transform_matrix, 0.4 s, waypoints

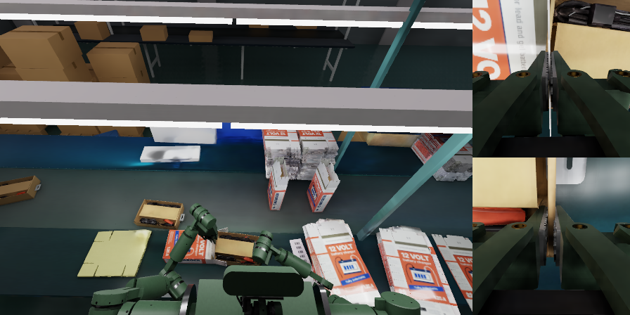R 321 -82 49, 0 0 -100, -11 -99 0, 5. L 409 169 113, 0 -17 -99, 0 -99 17, 2. Camera -75 57 1292, 69 0 -72, 1 -100 1
right matrix: 0.994 -0.113 -0.003 0.321 -0.113 -0.994 0.000 -0.082 -0.003 0.000 -1.000 0.049; gripper: 0.005
left matrix: 1.000 -0.003 0.001 0.409 -0.003 -0.986 -0.169 0.169 0.001 0.169 -0.986 0.113; gripper: 0.002

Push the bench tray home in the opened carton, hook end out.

right matrix: 0.999 -0.045 -0.003 0.338 -0.045 -0.999 0.000 -0.067 -0.003 0.000 -1.000 0.048; gripper: 0.000
left matrix: 1.000 -0.002 0.001 0.409 -0.001 -0.986 -0.169 0.169 0.002 0.169 -0.986 0.113; gripper: 0.000
